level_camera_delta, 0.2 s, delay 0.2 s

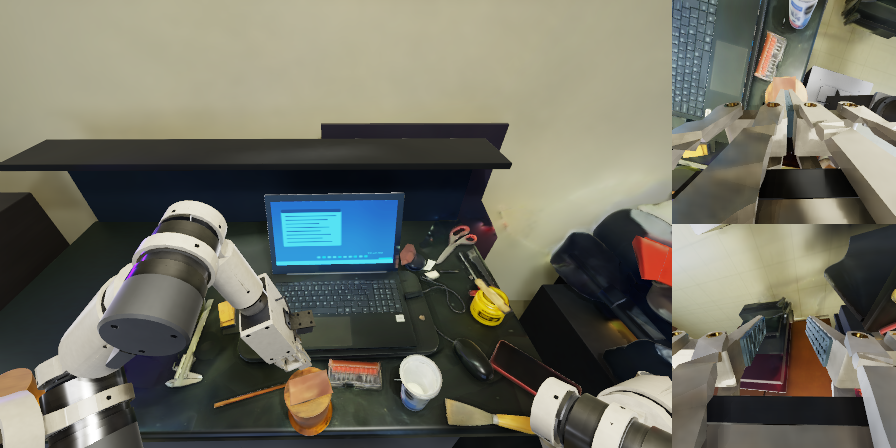R 355 586 53, 46 87 -19, 22 9 97, 44. L -54 474 240, 26 96 8, 28 0 -96, 0. Base. Camera 676, 0 61 79, 100 0 0

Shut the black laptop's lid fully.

R500500500500500500501 L500500500 B510500500
